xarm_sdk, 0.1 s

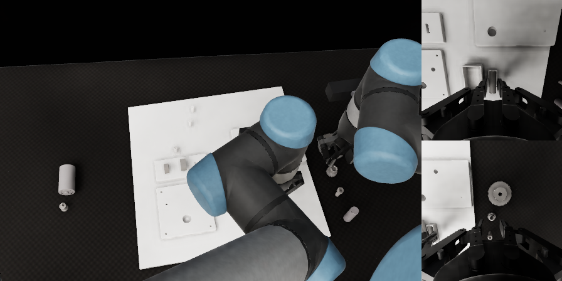R 507 -277 74, 0 0 -100, 15 -99 0, 33. L 435 -117 39, 0 0 -100, 15 -99 0, 23. Camera 153 -8 760, 50 0 -87, -1 -100 0
right.set_servo_cartesian([506.7, -276.8, 73.6, -179.8, -0.2, 8.6])
right.set_gripper_position(333)
left.set_servo_cartesian([434.9, -117.4, 38.6, -179.9, 0.1, 8.9])
left.set_gripper_position(229)

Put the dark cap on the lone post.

right.set_servo_cartesian([506.6, -276.8, 73.5, -179.7, -0.1, 8.5])
right.set_gripper_position(332)
left.set_servo_cartesian([435.0, -117.6, 45.5, -179.9, 0.1, 8.9])
